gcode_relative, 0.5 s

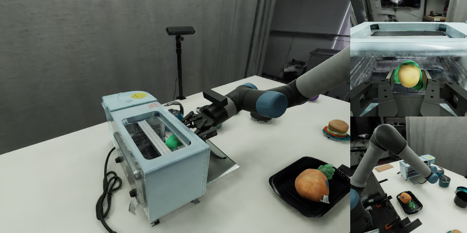R 672 261 149, 9 95 -29, 100 -9 0, 46. Camera 280 555 508, 71 -48 -51, -57 -82 -2

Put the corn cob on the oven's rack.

G91 G1 X1.9 Y22.9 Z-4.1 A0.0 B0.0 C0.0 S6.0
